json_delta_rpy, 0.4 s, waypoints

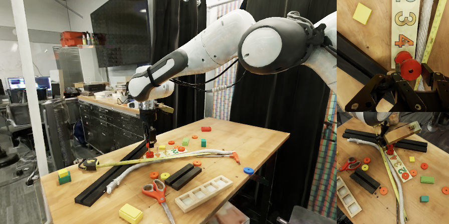R 724 52 81, -1 0 -100, -93 36 1, 36. Camera 130 478 406, 71 -66 -24, -69 -73 -4

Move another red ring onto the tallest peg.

{"arm": {"position": {"x": 4.3, "y": 2.3, "z": -4.6}, "rotation": {"roll": 0.2, "pitch": -0.4, "yaw": -0.1}, "grip": 0.20}}
